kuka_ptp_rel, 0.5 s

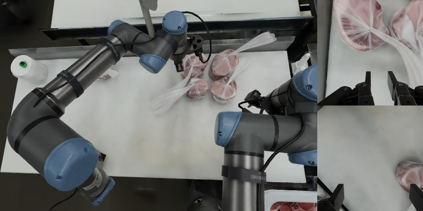R joints -76 -81 -102 -88 90 -150, 443 -328 300, -1 0 -100, 28 96 -1, 87. L joints -104 -112 -87 -71 90 45, 577 27 165, 0 0 -100, -86 -50 0, 26. Camera 230 -133 1004, 16 20 -97, 36 -92 -13

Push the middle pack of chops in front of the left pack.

R: GRIP(87.6)
L: PTP_REL {A1 2.39, A2 -7.21, A3 -3.12, A4 10.51, A5 -0.04, A6 8.53}
L: GRIP(26.0)
